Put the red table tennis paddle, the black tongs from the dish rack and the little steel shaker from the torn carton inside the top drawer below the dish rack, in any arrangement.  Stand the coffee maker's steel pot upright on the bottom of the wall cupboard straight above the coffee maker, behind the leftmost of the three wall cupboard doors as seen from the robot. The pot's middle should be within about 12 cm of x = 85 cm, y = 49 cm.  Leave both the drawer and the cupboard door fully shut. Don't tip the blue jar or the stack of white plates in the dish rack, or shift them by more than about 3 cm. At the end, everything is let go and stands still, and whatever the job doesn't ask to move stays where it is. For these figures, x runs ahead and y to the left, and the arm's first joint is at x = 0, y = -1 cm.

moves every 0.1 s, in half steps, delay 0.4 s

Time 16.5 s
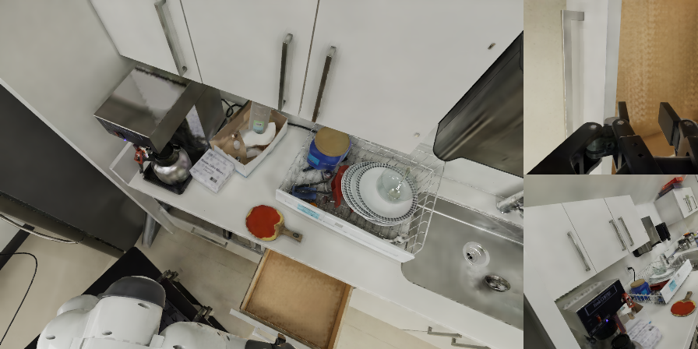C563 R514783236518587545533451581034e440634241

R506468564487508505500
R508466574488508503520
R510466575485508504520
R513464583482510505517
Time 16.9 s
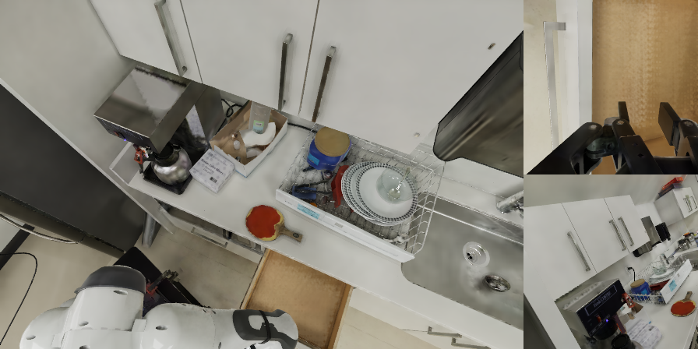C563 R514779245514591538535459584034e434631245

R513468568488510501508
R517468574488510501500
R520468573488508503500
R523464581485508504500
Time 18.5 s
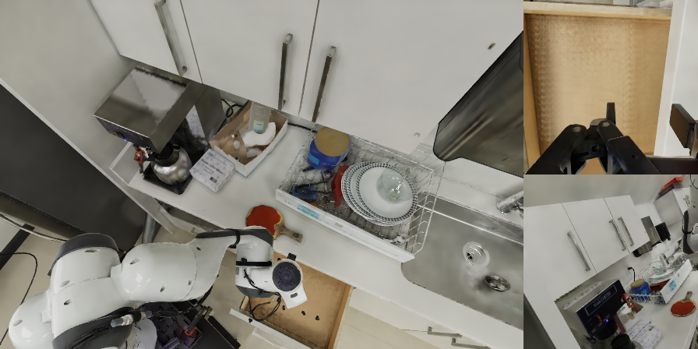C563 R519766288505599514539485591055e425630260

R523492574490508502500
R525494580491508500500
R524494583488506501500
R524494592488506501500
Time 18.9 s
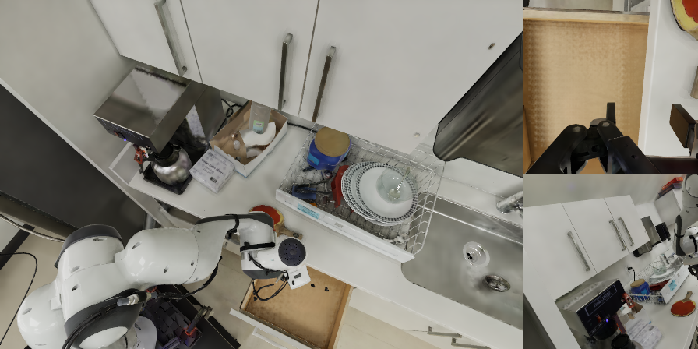C563 R521765299503599510539490591055e425633266

R520494582491506500500
R518496576493506501500
R515498568493506501500
R515496564494506499500
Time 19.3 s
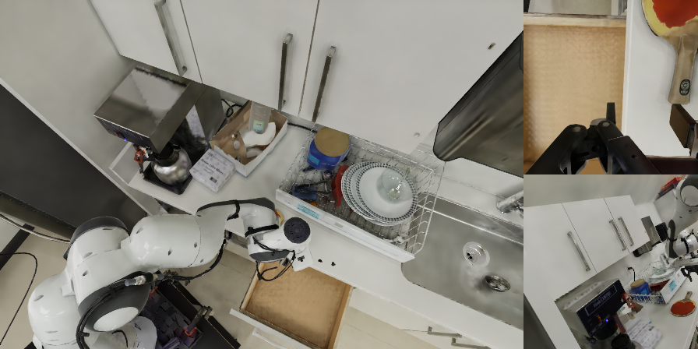C563 R523764308501600507540493591055e426637271

R512496560494504499500
R508496554496504500500
R506496549496504500500
R504496544496506500500
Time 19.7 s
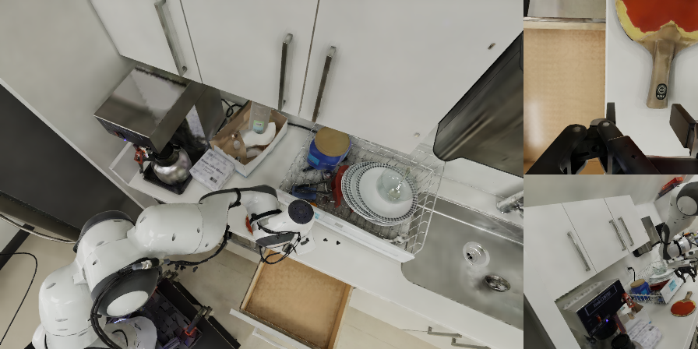C563 R525764318500600503541497591055e427641277

R503496541496506500500
R502496543496506500500
R501496542
R500496538
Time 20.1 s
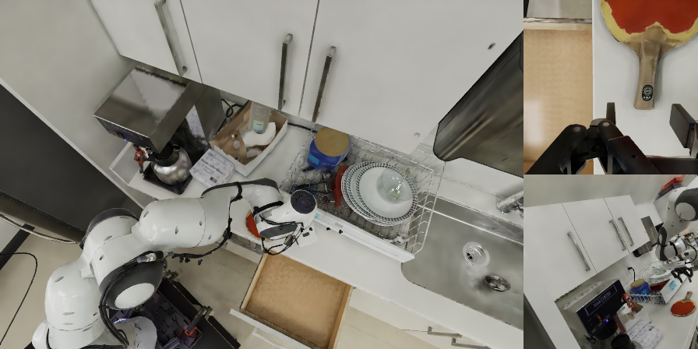C563 R527764323500600502540498591055e428644279

R498498532
R496498527
R495496524
R495496524
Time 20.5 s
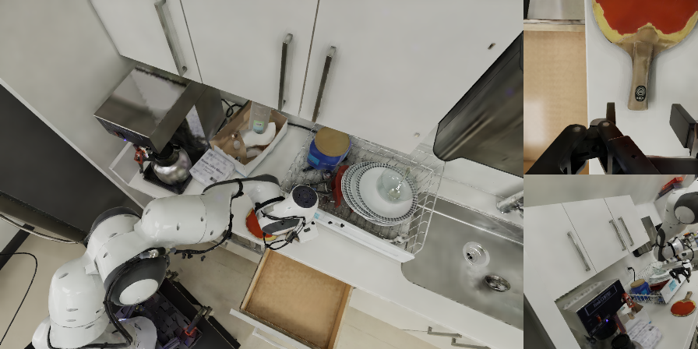C563 R527763325499600501541500591055e429646281

R495494524
R495496520
R496498514
R498500504
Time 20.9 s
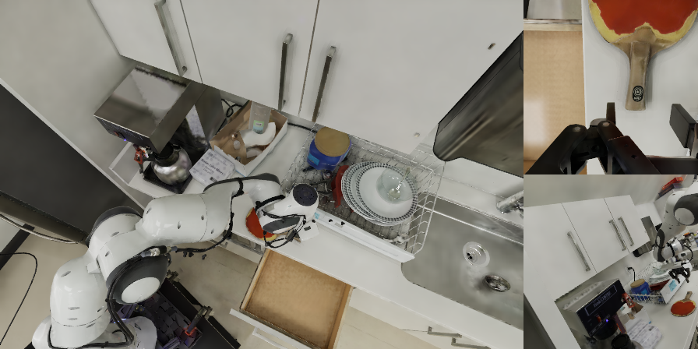C563 R528764326499600500541500591055e429647281

hold
R502500495
R502498495
R502498495
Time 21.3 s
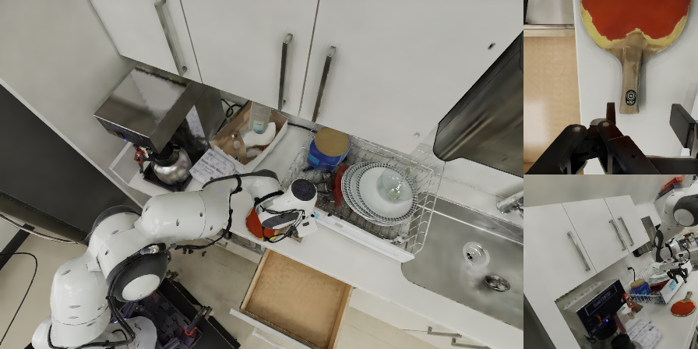C563 R527763329500600500543500590055e429647282

hold
hold
hold
hold
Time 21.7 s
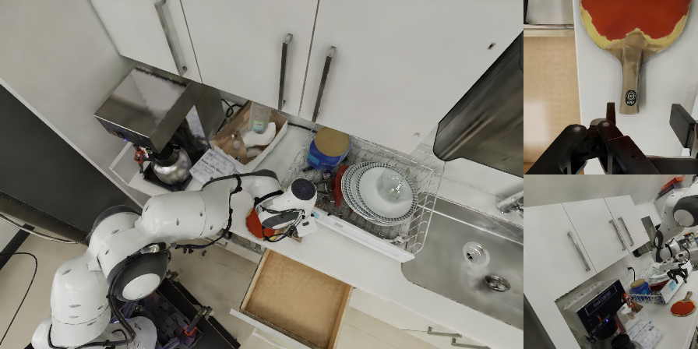C563 R527763329500600500543500590055e429647283

hold
R499514502
R499528502
R499552502
R500572504
R502590510
R505596513505498498500
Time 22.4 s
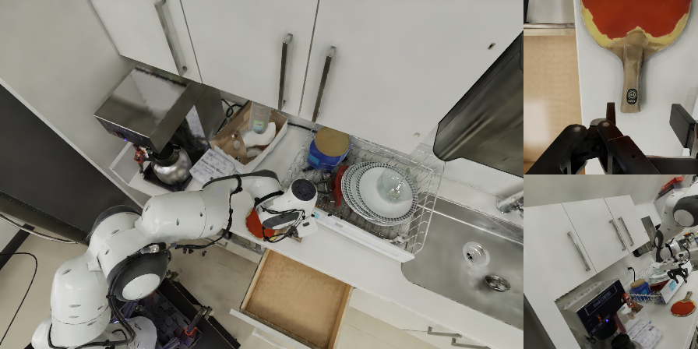C563 R527763329500600500543500590055e429647283

R507580514507498499500
R509568513509498500500
R513556515510498498500
R513546515510500498500
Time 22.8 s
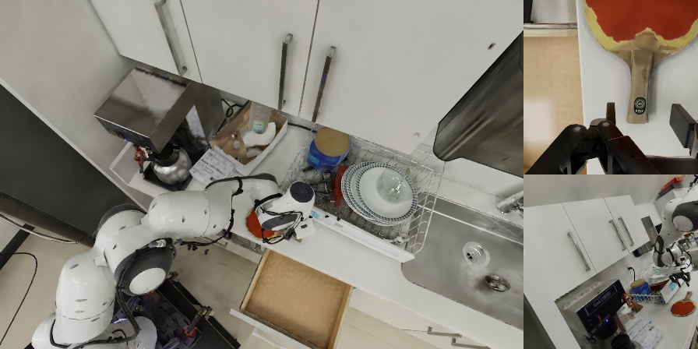C563 R526772328499600496543504590055e430651285

R511534514510500498500
R509532515509498500500
R509528515509498500500
R509528515509498500500
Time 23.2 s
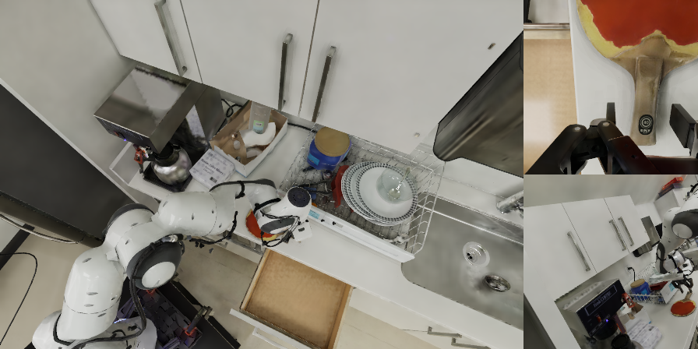C563 R526783328499600496543504590055e432656288

R509528513509500500500
R509528513510500498500
R509526513510498498500
R509522513509498500500
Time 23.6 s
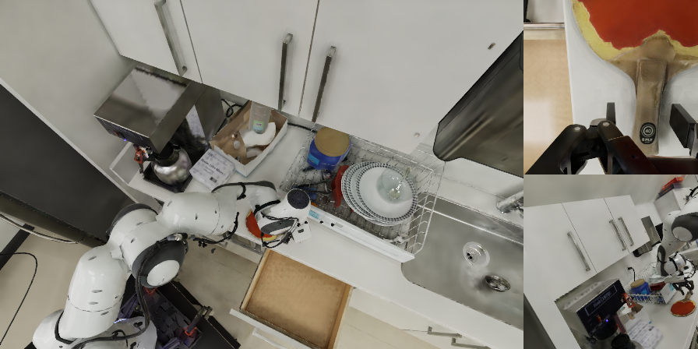C563 R526787328499600496543504590055e433659289

R508520512509498500500
R509514513511500501500
R508510512511500501500
R508508512509500500500
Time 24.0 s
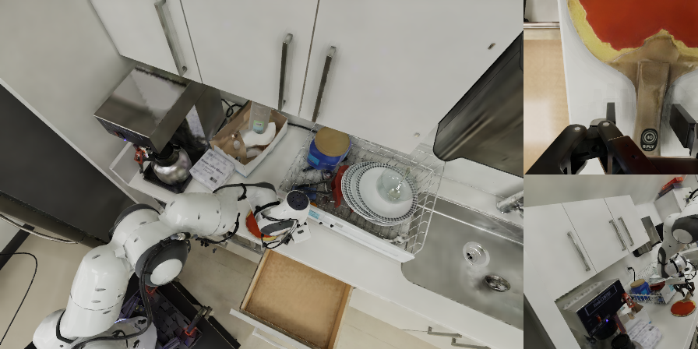C563 R526790328500600496543504590055e434661290

R507508514509498500500
R505508513509498500500
R505508509507498499500
R505504504504500500460
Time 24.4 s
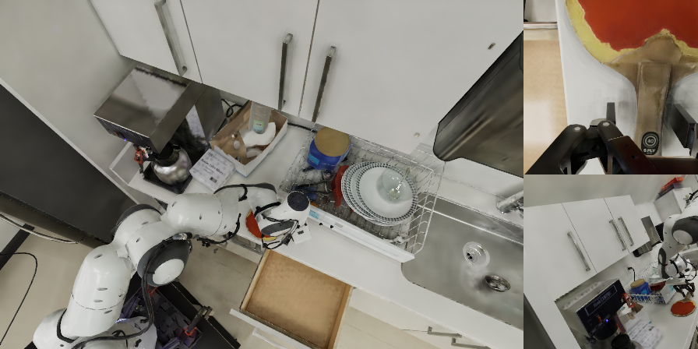C563 R526791328499600496543504590055e435661290

R504502502503500499460
R501500503502500501460
R499500502500500500460
R497500501500500500467
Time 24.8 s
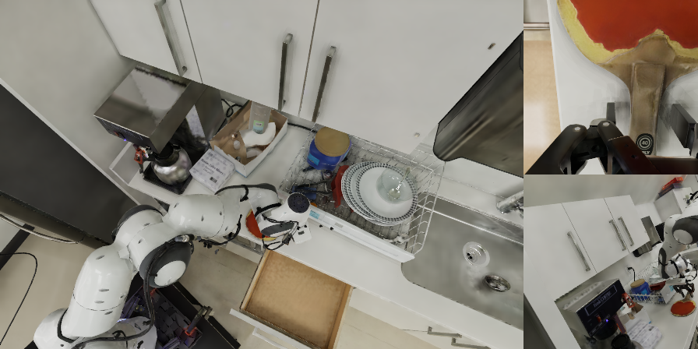C563 R527792329500600499543501590053e436662289

R498500499500500500468
R498500499500500500468
hold
hold
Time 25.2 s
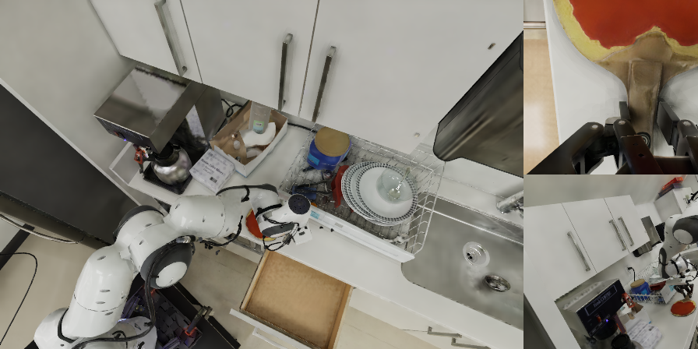C563 R527792330500600500543500590033e436662289

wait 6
R498478499
R498456499
R501422489500498500490
R505390476
R511398443497494501490
R510418415497492503490
R511446395496490505490
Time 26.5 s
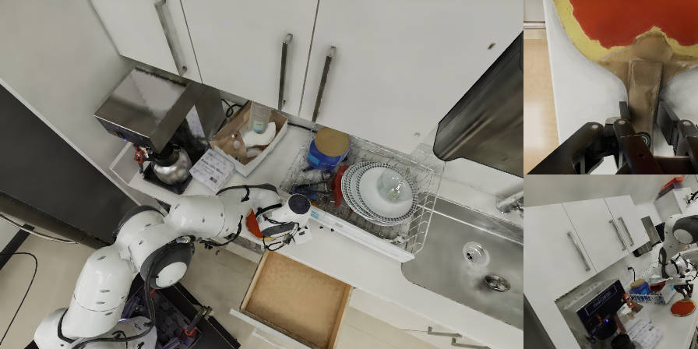C563 R528791330500600501543499590033e436661288

R501468410496492505490
R503480411496492505490
R508482411496492505490
R515484406497490503490
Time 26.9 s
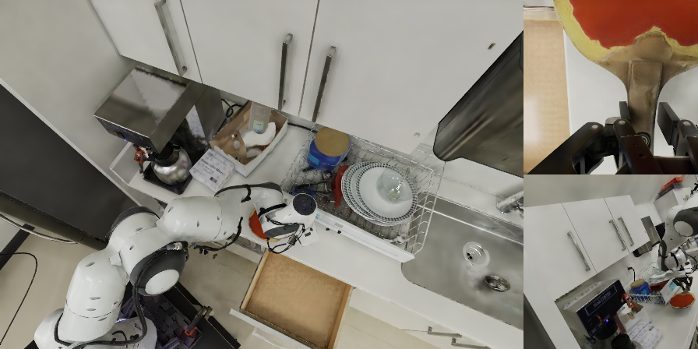C563 R532780327502600502541497591033e435656285

R512482422497492501490
R515480419497492501490
R517480415498492499490
R520482408498490499490
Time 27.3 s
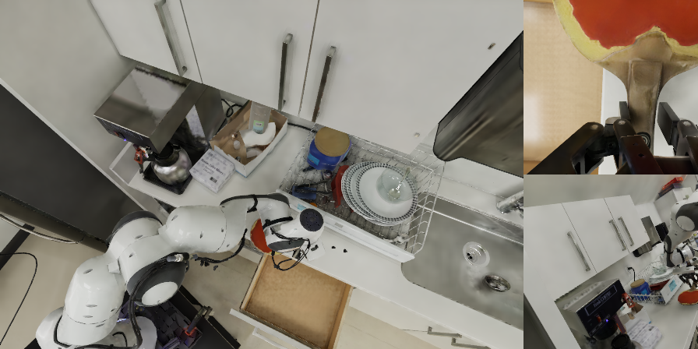C563 R535779313500600501537499593033e437653281

R515482423498492499490
R515492423497492501490
R515502423498492499490
R518510418498490499490
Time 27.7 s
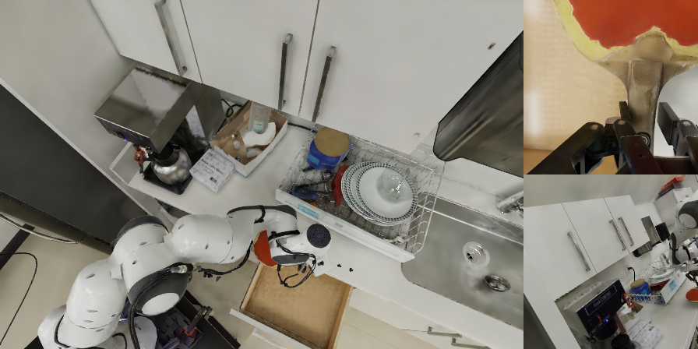C563 R539780301500600501533499594033e440652277

R515510434498492499490
R513528442500494500490
R513548451500494500490
R514566454500494500490
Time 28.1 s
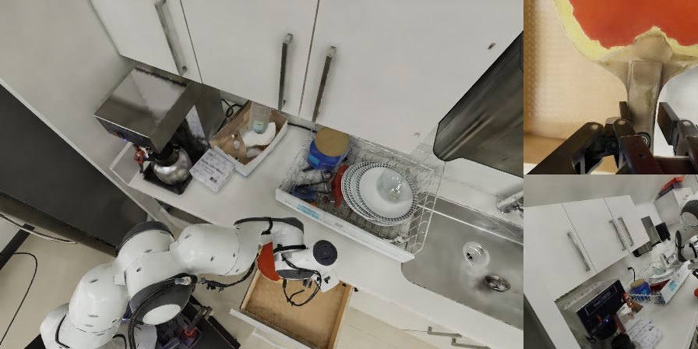C563 R542781290500600500529500596033e443652273

R512556464
R512564475
R512570488
R516580494
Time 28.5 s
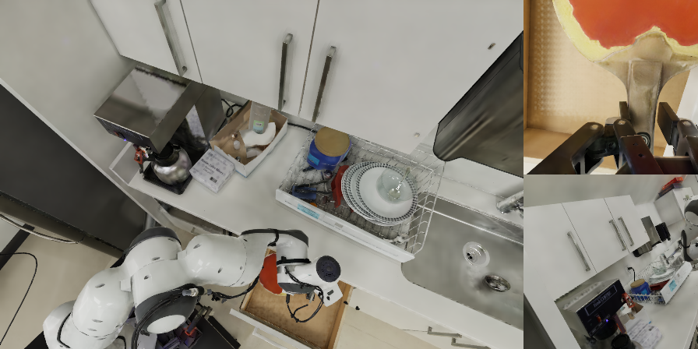C563 R544786280500600500526500597033e447653270

R517566497
R518572495499498497490
R517576497
R516584499
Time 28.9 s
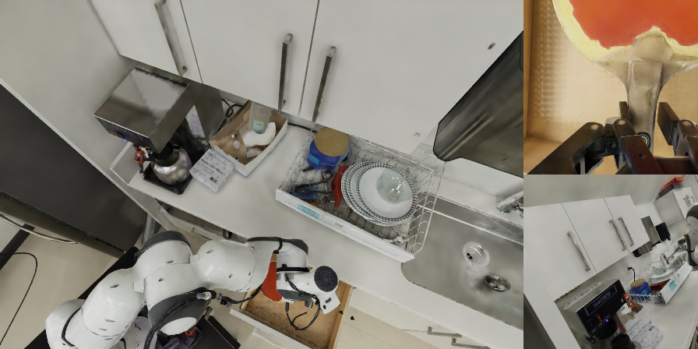C563 R543797276499600500525500597033e451659270

R516568499
R519568498
R521562498
R520560500
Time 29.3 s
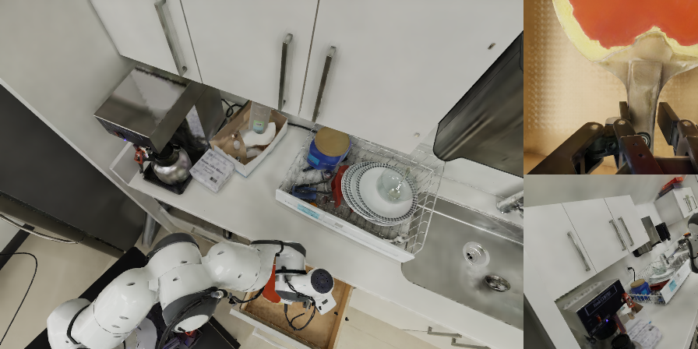C563 R543809275500600500524500597033e455666270

R518554499
R518538499
R518530499
R517524501
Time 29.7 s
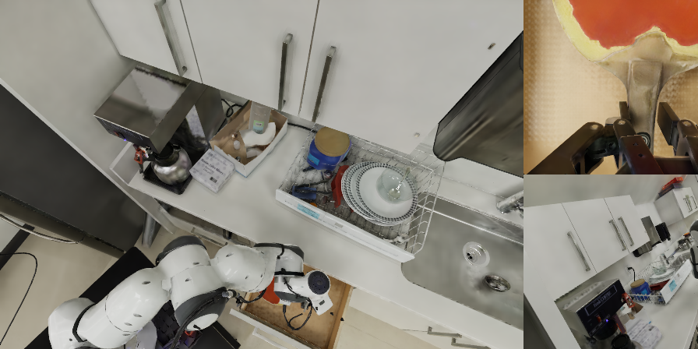C563 R543820275500600499524501597033e458674271

R516522503
R514520502
R513520500
R513518500
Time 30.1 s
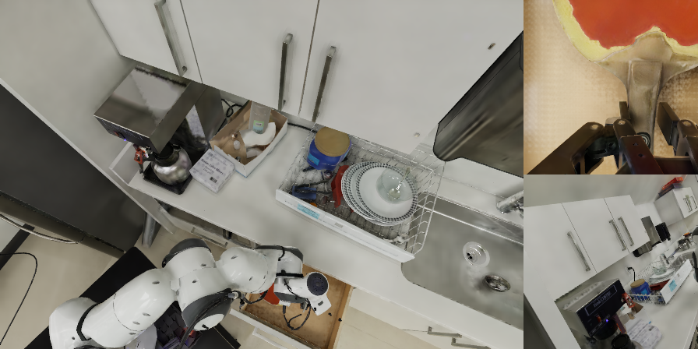C563 R543827275500600499524501597033e460680271

R513518500
R513514500
R513508501
R513504501
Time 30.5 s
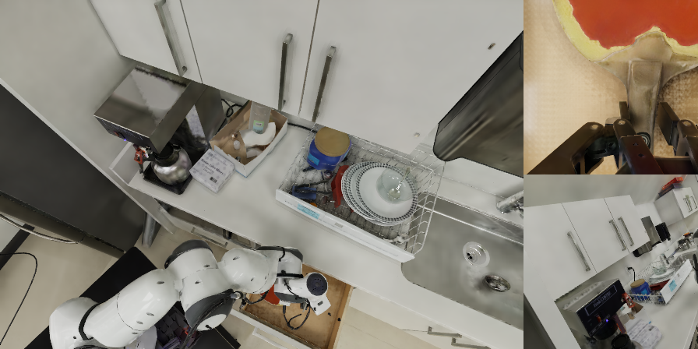C563 R543830275500600499524501597033e461682271

R513500501
R511500501
R511500501
R509500500
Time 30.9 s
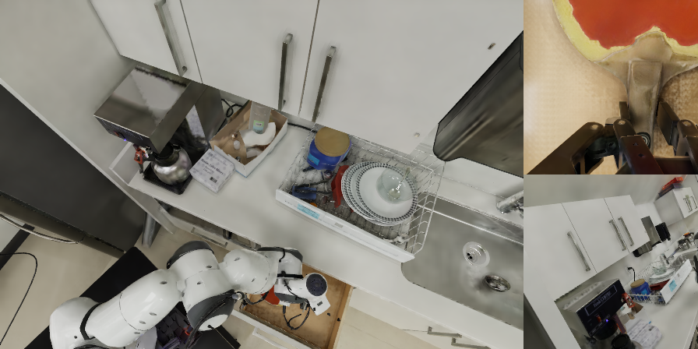C563 R543832275500600499524501597033e461685270

R507500499
hold
hold
hold
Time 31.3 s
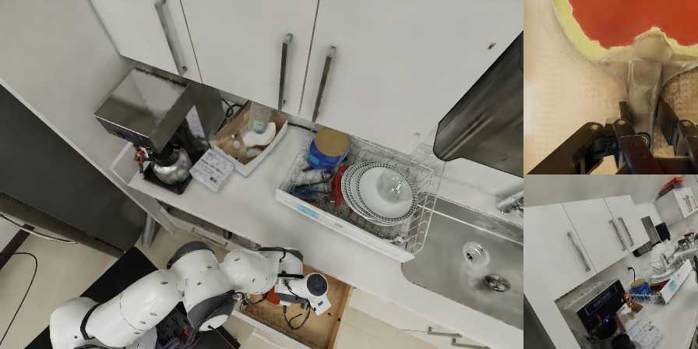C563 R544832275500600500524500597033e462685270

hold
hold
R497500501501498503516
R497500501501498503516
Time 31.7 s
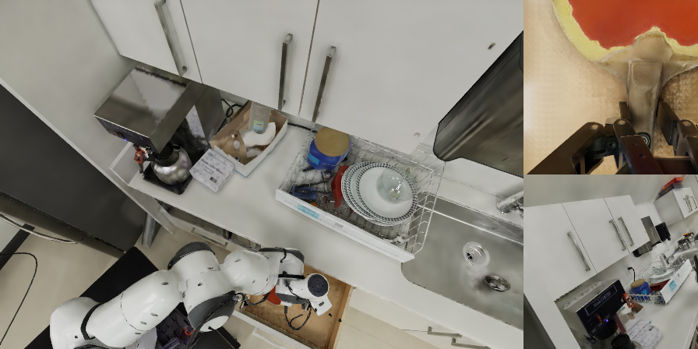C563 R545832275501600500524500597033e462685270

R496500498499500502516
R496500498499500502509
hold
hold
hold
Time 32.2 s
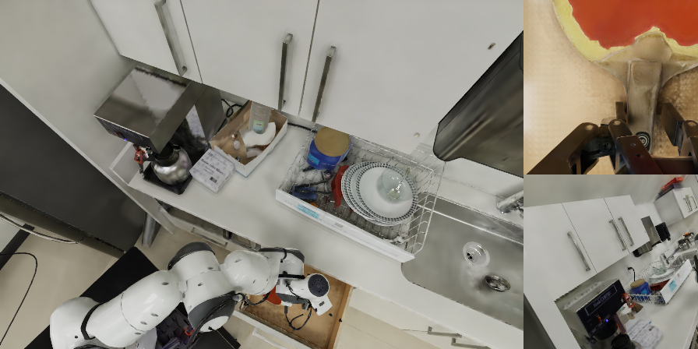C563 R545832275500600500523500597043e462685270

hold
hold
hold
hold
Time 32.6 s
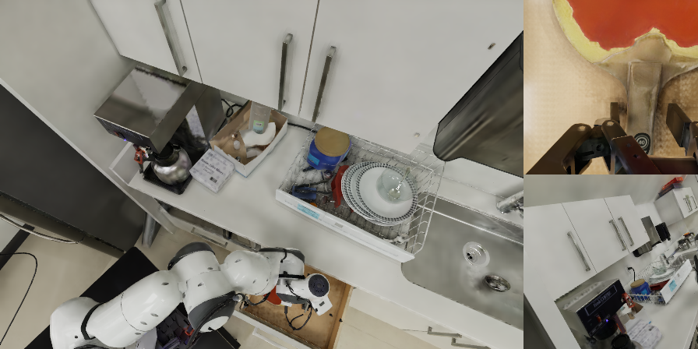C563 R545832275500600500523500597049e462685270

R501478498500496500500
R501456498500490500500
R499424497499478502500
R495398496500470504500
R488384492499460506500
R483382490498452508500
R477386487498448508500
R475390487498446508500
R475394487498446508513
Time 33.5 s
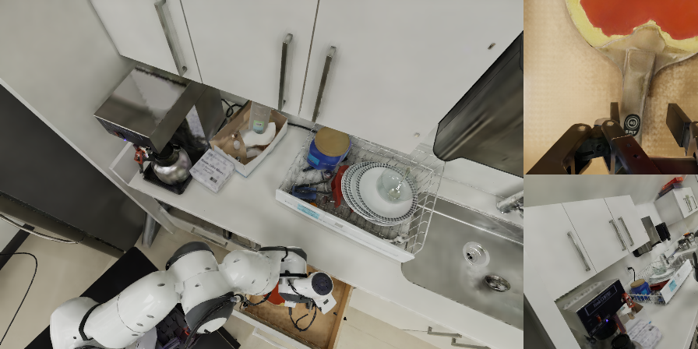C563 R547825276500600500513500599049e461681269

R475396488499446506513
R475398493499446506510
R475402497499446506500
R476406504499446506500
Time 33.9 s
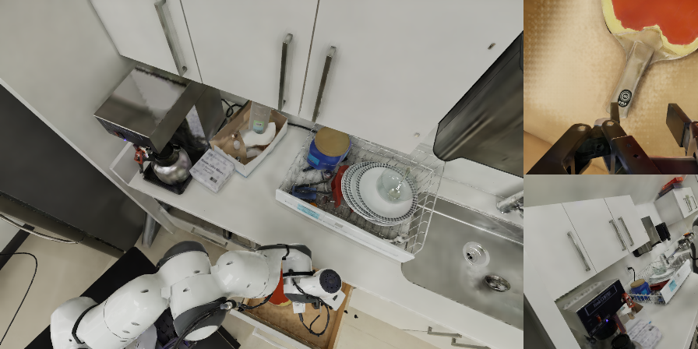C563 R548812276497600499490500600049e459671267

R476410509499446506500
R477414516498444505500
R477418522498444505500
R479422528498444505500
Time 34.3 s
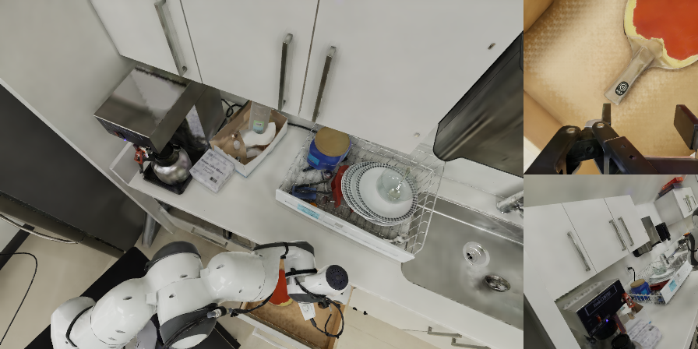C563 R547796275494600497460501592061e456661264

R481424533498446504500
R483428538497446503500
R485430544497444503500
R487434549495444502500
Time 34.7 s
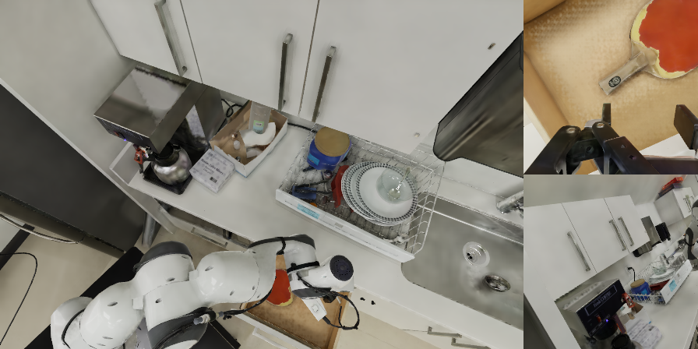C563 R547786277492599493439501579061e453655262

R491436553495444502500
R491440558495444502500
R492444560495444502500
R494446561493444501500
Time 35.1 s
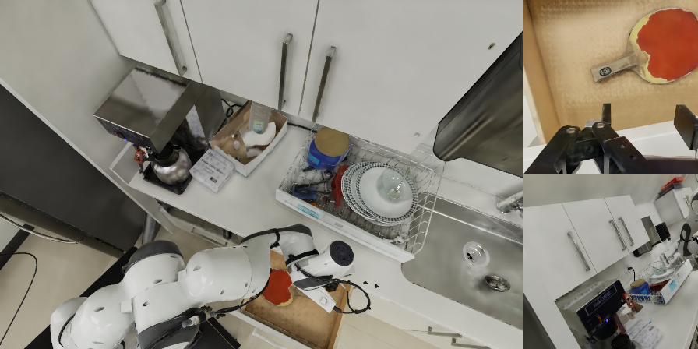C563 R545775282492599489417500556061e449650262

R495448564493446501500
R495448564494446499500
R496448566494444499500
R495450564494444499500
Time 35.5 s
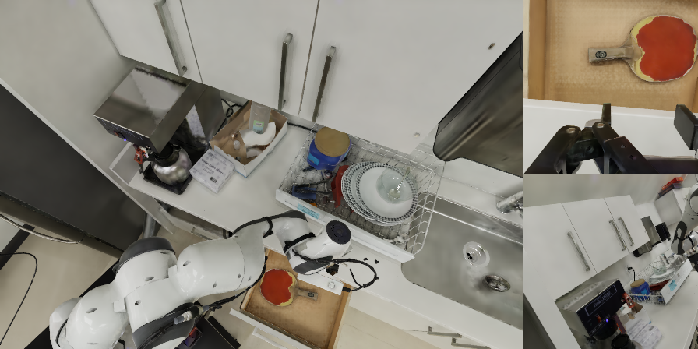C563 R544767291495599485405499531061e446648263

R496452566494444499500
R496456566494444499500
R495460568494446499500
R497462569494446499500
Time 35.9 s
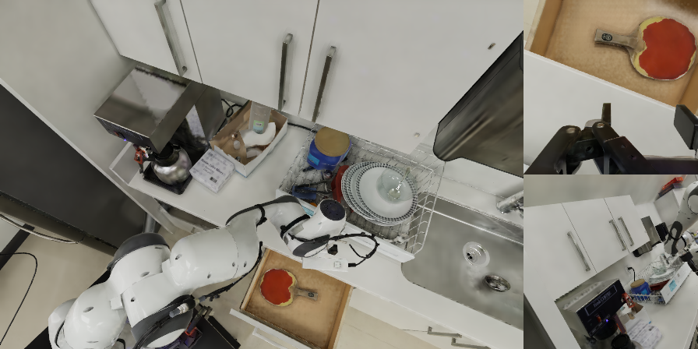C563 R543760300499598481400499503061e445647265

R496464571494444499500
R498470572495444498500
R499474574495444498500
R499480574495444498500
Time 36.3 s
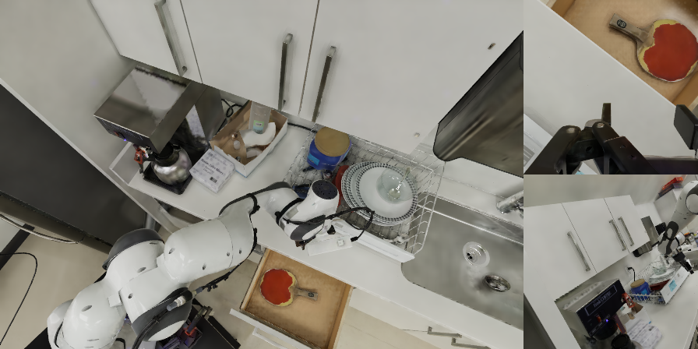C563 R543754310504598479403499475061e443647267

R502482578495444496500
R503488580495444496500
R506494584496444494500
R508500587496444494500
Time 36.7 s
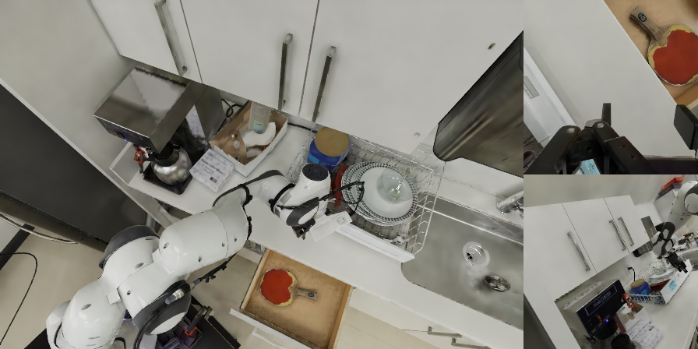C563 R542750320510597478414498449061e442647269

R509504590497444492500
R510506593499444493500
R510508595500444491500
R511510595500444491500
